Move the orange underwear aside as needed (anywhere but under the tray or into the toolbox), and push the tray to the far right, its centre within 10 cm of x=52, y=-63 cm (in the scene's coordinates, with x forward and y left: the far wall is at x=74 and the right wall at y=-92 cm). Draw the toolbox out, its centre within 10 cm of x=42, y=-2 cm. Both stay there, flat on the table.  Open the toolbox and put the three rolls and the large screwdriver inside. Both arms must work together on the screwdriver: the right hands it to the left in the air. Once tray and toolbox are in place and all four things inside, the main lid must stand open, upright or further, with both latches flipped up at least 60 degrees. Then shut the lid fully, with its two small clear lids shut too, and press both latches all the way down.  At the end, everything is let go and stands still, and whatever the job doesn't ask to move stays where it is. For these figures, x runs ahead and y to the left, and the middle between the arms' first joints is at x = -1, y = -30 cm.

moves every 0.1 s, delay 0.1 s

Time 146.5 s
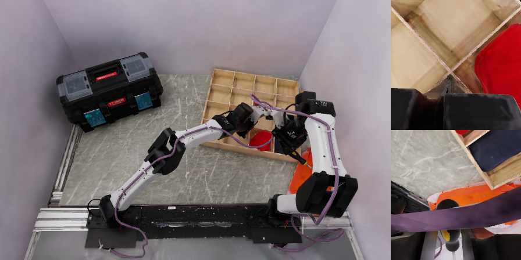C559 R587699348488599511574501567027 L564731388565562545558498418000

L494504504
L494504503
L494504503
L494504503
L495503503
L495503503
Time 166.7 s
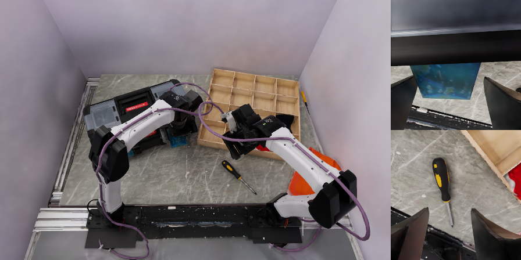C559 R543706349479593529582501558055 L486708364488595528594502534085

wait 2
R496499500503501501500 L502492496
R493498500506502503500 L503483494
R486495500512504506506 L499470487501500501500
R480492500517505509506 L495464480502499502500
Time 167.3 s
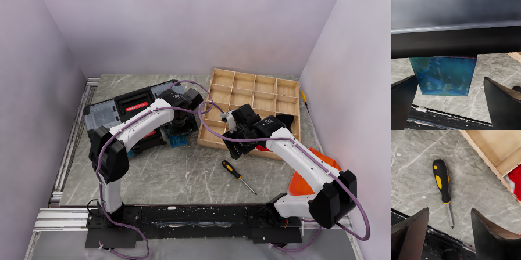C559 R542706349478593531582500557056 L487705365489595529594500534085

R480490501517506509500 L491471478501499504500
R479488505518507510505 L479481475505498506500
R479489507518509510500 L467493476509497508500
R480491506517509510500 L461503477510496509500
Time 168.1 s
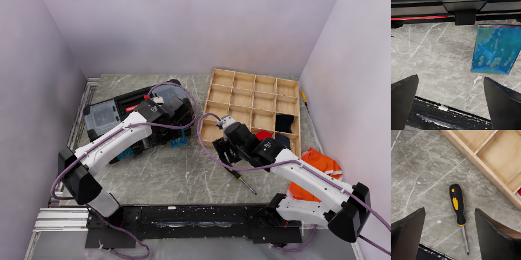C559 R531703347469577557585496552065 L470695353481588544593502536085

R480484509520510513508 L462509491518496508500
R480483509520510513506 L463509491518496508500
R479483509520510514500 L462509491518496508500
R480482508521511514500 L461509491518496509500
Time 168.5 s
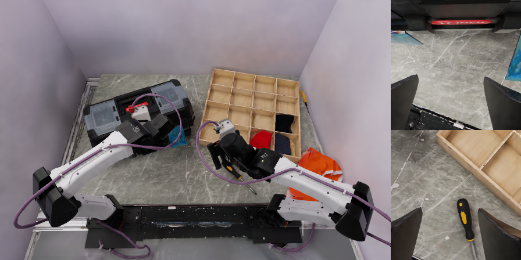C559 R526702347466564569587494549073 L457696348475578557592501539085

R481481508520511514500 L461510491518496509500
R480478508522511516508 L460512491519496510500
R480478509522511517508 L460514491520496511500
R483481508520510515506 L467514494517496510500
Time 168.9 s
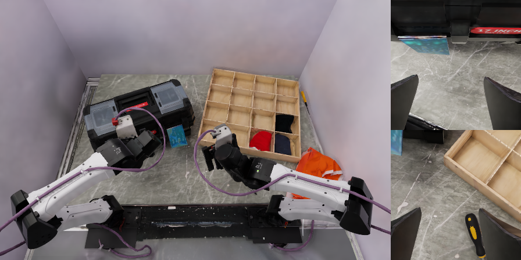C559 R520700348465548580590493544078 L444698343469565569591499541085

R479482508519510515505 L477524499518496511500
R476482507520510515500 L485534504519496512500
R479484506517509513500 L491535505516497511500
R474490506515508511500 L495529506515497508500
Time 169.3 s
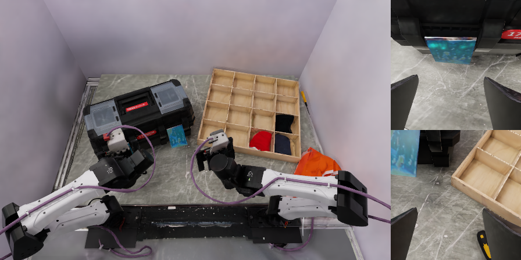C559 R513699349465532588592495538085 L436705340463550578591500542085

R468492507513507511500 L499518509515497505500
R470495506510506509500 L500515507512498504500
R469498504508504508500 L500512505508498504500
R470492504506504509500 L500507504505499503500
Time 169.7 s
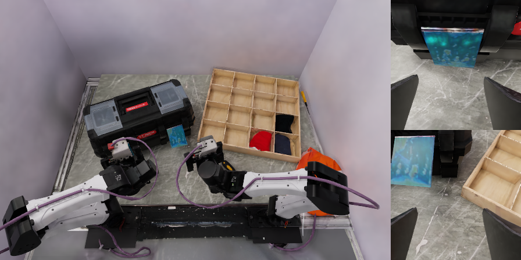C559 R505703350468523592594494534085 L435711341461540583590499544085

R469490504505503509500 L499506502504499503500
R469490503504502509500 L498507501502500504500
R474489502504502508500 L497508500501500505500
R481488500503501507500 L497508499500500505500
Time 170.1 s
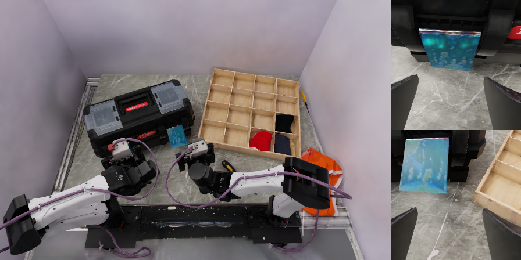C559 R497705352469520593595495532085 L436711342460538583590497544085

R483488499503501506500 L498507499500500504500
R485488499503501506500 L499504499
R484490499502501505500 L499502500
R485492499502501504500
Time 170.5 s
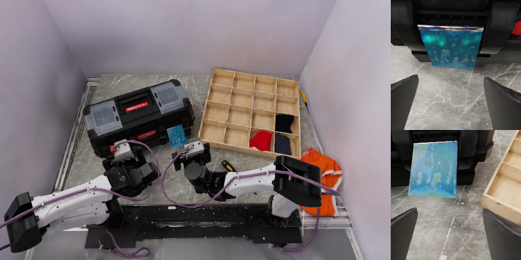C559 R494706353469518593595497532085 L435713342459536584590500544085

R485492499502501504500
R485492498502501505500
R487491498502501505500
R490489498502501505500
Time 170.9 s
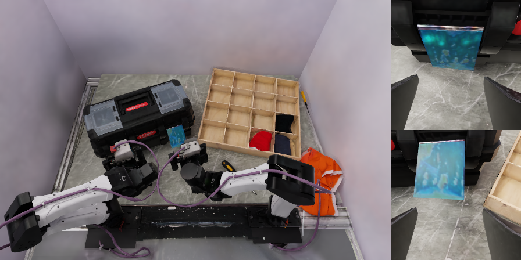C559 R491707353469518593595497532085 L435713342459536584590500544085

R493487498502501505500
R493487498502501505500
R493488498502501504500
R494488498502501504500
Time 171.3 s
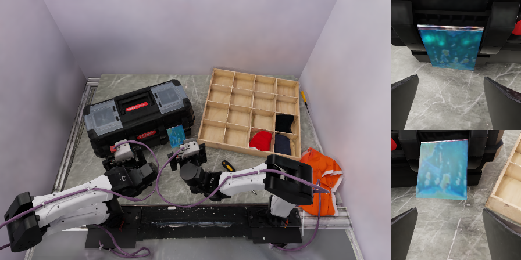C559 R490707353469518593595497532085 L435713342459536584590500544085

R494489498502501504500
R497494498
R500498499
hold
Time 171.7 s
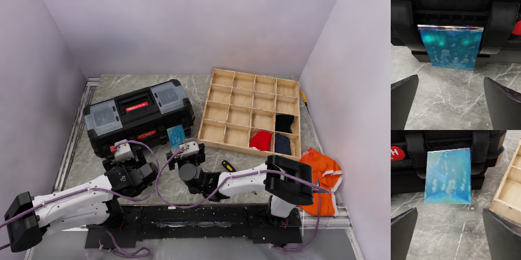C559 R489704353469515594595501531085 L435713342459536584590500544085

hold
hold
hold
R496503508502500500500 L498502505
R492505516505500501500 L496504510501500501500
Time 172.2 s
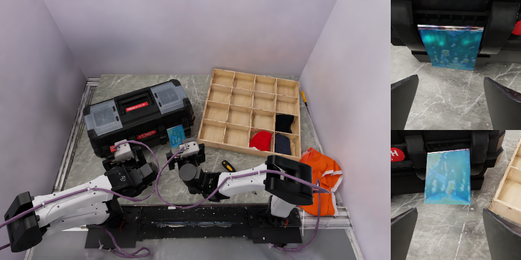C559 R489704353470514594595500531085 L435713342459536584590500544085

R490505522505500501500 L495506515
R491501525504500502500 L497504517
R491492525502500504500 L501503518501503499500
R491489518502499504500 L505501515500504498500
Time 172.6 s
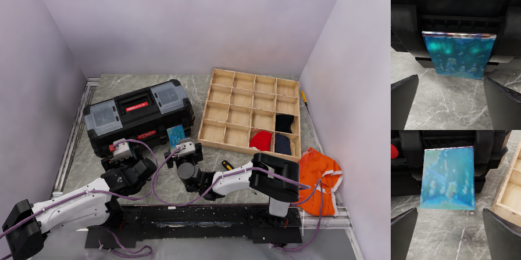C559 R487708358472511595596497529085 L431715346455534583588502547085

R492493513501498503500 L506501514500505498500
R495498509 L506501513500504498500
R497500509 L504502513500504497500
R497499510 L504502513500504497500
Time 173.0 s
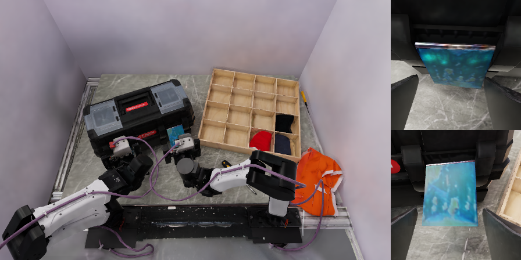C559 R485706360471510595596499529085 L431716348455533583588503547085

R496498509 L505501511500504497500
R497498507 L506501511500504497500
R497499506 L506501511500504497500
R498499505 L505501509500503497500
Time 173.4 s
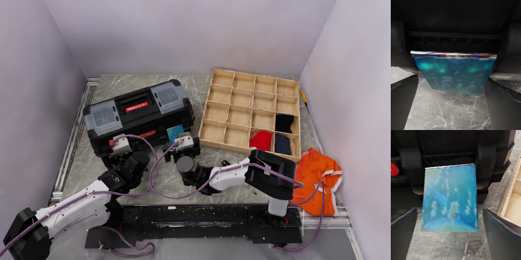C559 R485706362471510595596499529085 L430716350456533583589503546085

R499499505 L506500507501503496500
R499498505 L507500505501504497500
R499498504 L506500504500503497500
R499498502500499501460 L506500503500503497500
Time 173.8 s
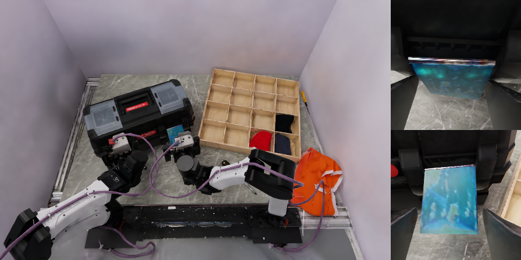C559 R485707363470510595595499530085 L430716351456533583589502546085

R498499500500499501460 L506500504500503497500
R499499500500499500471 L505499504500502497500
R500499500500500500480 L504499503
R500499500500500500480 L502499502
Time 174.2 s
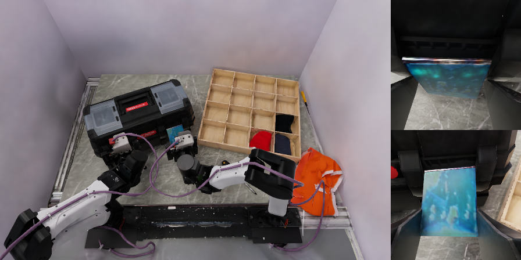C559 R485706363470510595595499530066 L431717352458534584590501544085

R500499500500500500480 L502498501
L501497501501500499460
L500497501501500500460
L500497501501500500471
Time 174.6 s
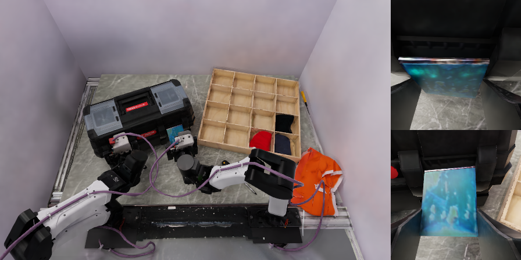C559 R485706363470510595595499530066 L431717352459535584590500544069

L501498501501500500482
L501498501501500500482
L501498501501500500482
L501497501
L501498501
L501498501
L500498501
L500498501
L500498501
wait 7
L501498499498500498490
R500499500498500500490 L501498498495499497490
R500498501496500499490 L503497494489499494490
R500497501494500498490 L506497491482498491490
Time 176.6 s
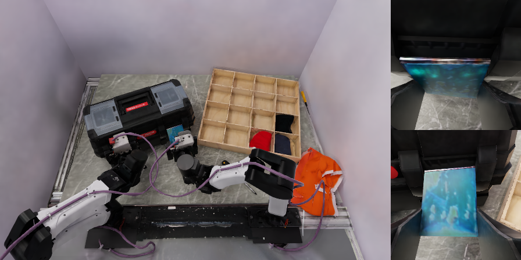C559 R485706363470511595595499530066 L431717352459536584590500544064

R499497501493499498490 L507495488479498488490
R499498501493499497490 L508495485477497487490
R498500499493500497490 L507495482475497486490
R497501498492499497490 L506495480474497487490
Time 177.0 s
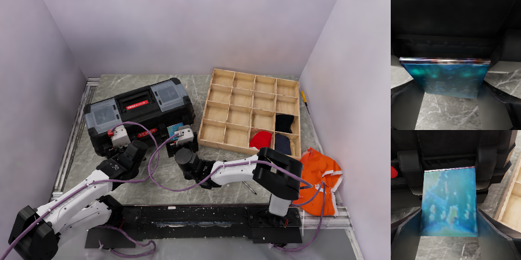C559 R485705365470517594595499530066 L433716351462555574589501546064

R497501499492499498490 L506493480474497486490
R497501499492499498490 L507491480475497487490
R498503498492499497490 L507488479475496486490
R498503498492499497490 L508485479474496487490
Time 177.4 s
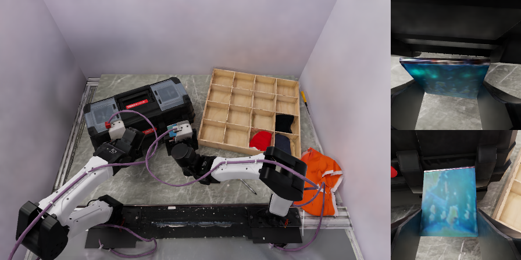C559 R485703365471524593595498530066 L435714348468575558588501547064

R497505498492499498490 L507483480476496488490
R497506497493499498490 L506482482480496490490
R497508496494499499490 L504482483484496492490
R497510495494499499490 L503483485487496493490
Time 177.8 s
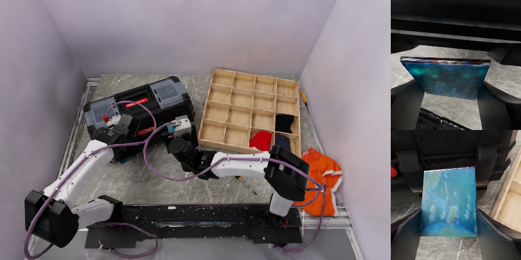C559 R485701366472529591595497530066 L436711346475589539587503549064

R497511495495499499490 L502484486490496495490
R498511496495499499490 L502484488491496495490
R498510496496499499490 L502483489492497495490
R498510496496499499490 L502482490491497495490
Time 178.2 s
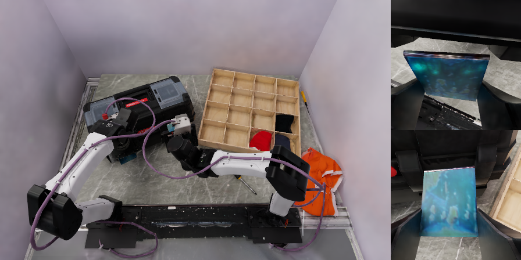C559 R485701366472532591595497530066 L437708344478593530586504550064

R498510496496499500490 L501484492494497496490
R498510497497499500490 L501486493496497497490
R498510497497499500490 L501487494499497498490
R498510497497499499490 L500488494499497498490
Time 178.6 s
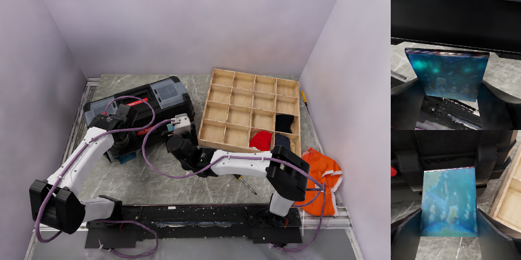C559 R485701366473533590595497530066 L437707344480595524586506550064

R498510497497499499490 L500488494499497498490
R498509497497499500490 L500488494499497498490
R498509497 L500488494500497498490
R498509497 L501490494500498498523
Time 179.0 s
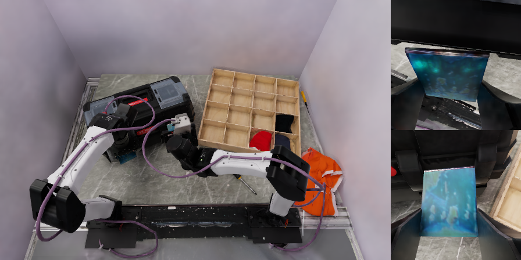C559 R485701366473533590595499530066 L437706343479595523586506550064

R500509498 L502493496501498498523
R501507499 L502496497501498498520
R500494502 L499510490495499500500
R500494502 L499518488491500502500
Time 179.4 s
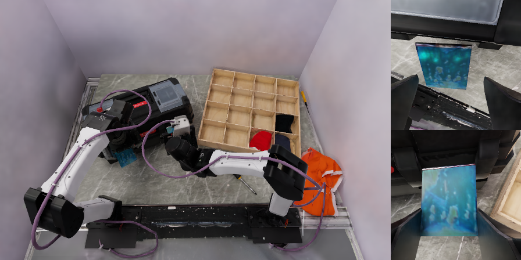C559 R484705365472538588595498531066 L438699345482593531585499553085

R500494502 L498518489491501502500
R500494502 L498516490492501502500
R501494502 L499509493495501501500
R500494501 L499503496
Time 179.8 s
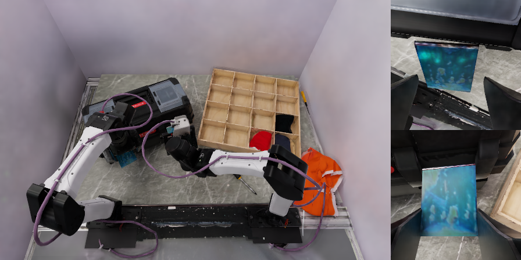C559 R484705365472538588595498531066 L437703343481595525585503553085

R500494501
R500494501
R500494501
R500495501
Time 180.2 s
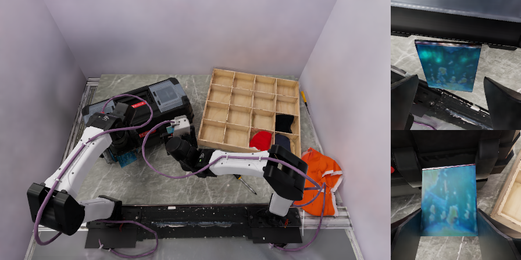C559 R484705365472537589595498531066 L437704342481595524585504553085

R500494501
R500495500
R500495501
R500495500
R500495500
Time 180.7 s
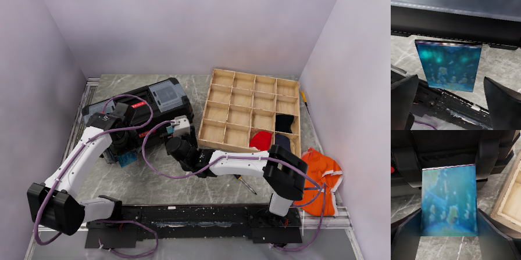C559 R484705365472537589595499531066 L437704342481595523585504553085

R500495500
R500495500
R500495501 L500501501503500501500
R500495500 L500502501505500503500
R500495500 L500505502511500506500
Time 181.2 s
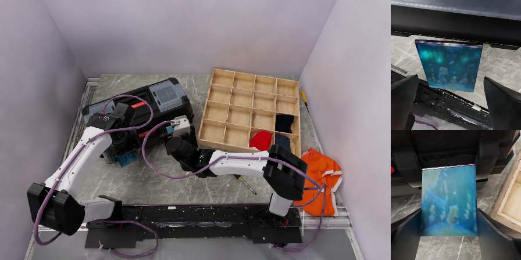C559 R484705365472537589595498531066 L437705342481595523585505552085

R500495501 L499505506517500508500
R500495500 L499506510522499510500
R500495500 L497504514525497510500
R500496500 L497501517524496509500
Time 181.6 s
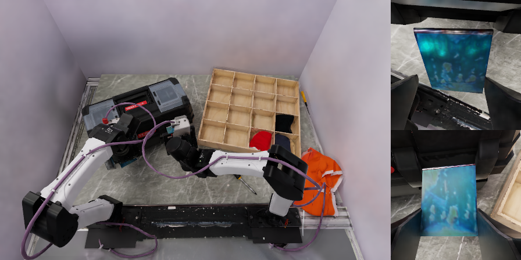C559 R484705365472537589595498531066 L437708338476592532587506548085

R500496500 L497499518521495507500
R499496500 L498495518516495504500
R499497501 L499494517512495502500
R499497500 L499494515510495501500
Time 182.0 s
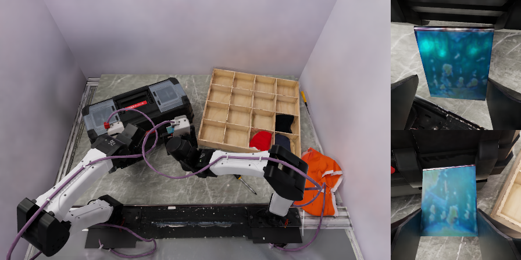C559 R484704365472537589595498531066 L437710339470585543587506549085

R499498501 L500494513508496501500
L500495511507497501500
L500495510507497501500
L501496509506498500460
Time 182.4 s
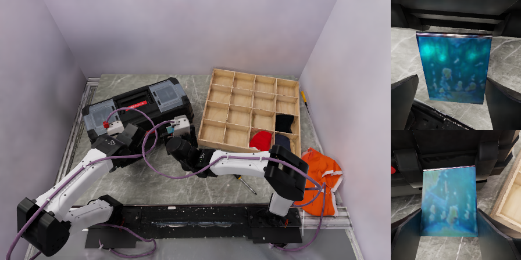C559 R484704365472536589595498531066 L436710341469583546586505550085

L500497507504498500460
L500498504502499500471
L498499502501499501482
L498499502501499501482
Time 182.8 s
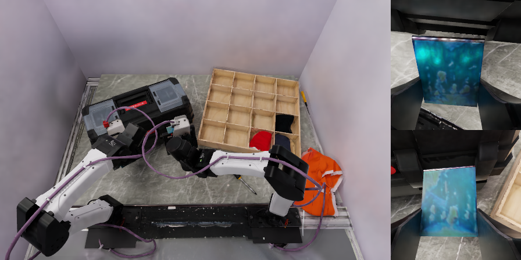C559 R484704365471536589595498532066 L437709342469582548586502551064

L498498502501499501482
L498497502499499500490
L498496501497499499490
L500493500491499496490
L501490500485499492490
L501487499481499490490
L501485499481499489490
L501488500485499492490
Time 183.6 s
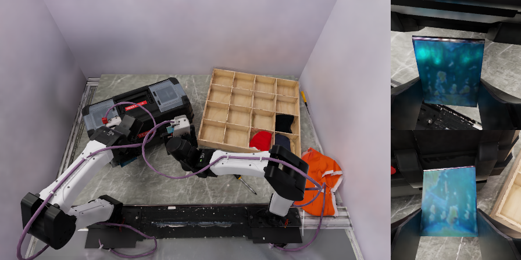C559 R484704365471536589595498531066 L438707341475590535585504552064

L500490500489500493490
L500492501494500496490
L499493502497500498490
L499494502
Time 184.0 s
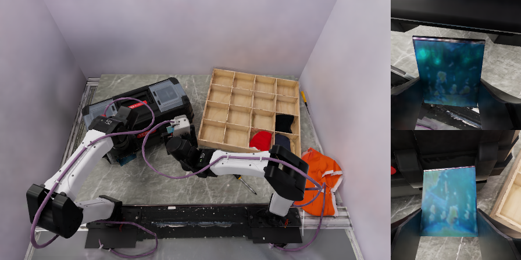C559 R484704365472536589595498531066 L438706341480595524585505552064

L499494502
L499494502
L499494502
L499495502501500499523
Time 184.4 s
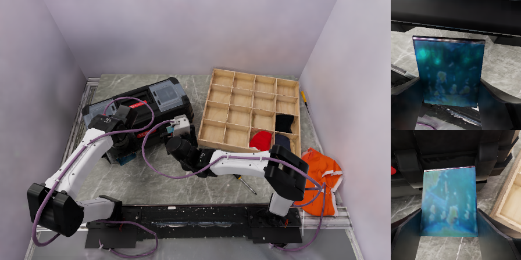C559 R484704365472536589595498531066 L438705341480595523585505552064

L499496502501500500523
L500497501501500500520
L503501497
L505504495498502498500
